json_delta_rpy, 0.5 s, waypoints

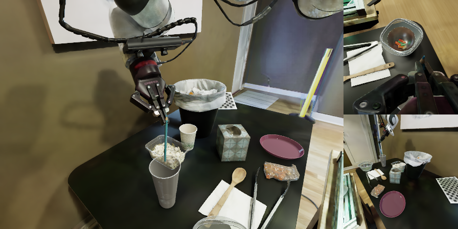R 486 353 346, -65 16 -74, 26 97 -1, 6. Camera 209 603 553, 63 -63 -46, -72 -69 -3

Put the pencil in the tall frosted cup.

{"arm": {"position": {"x": 3.3, "y": 2.3, "z": -125.0}, "rotation": {"roll": 0.4, "pitch": -0.3, "yaw": -0.1}, "grip": 0.00}}
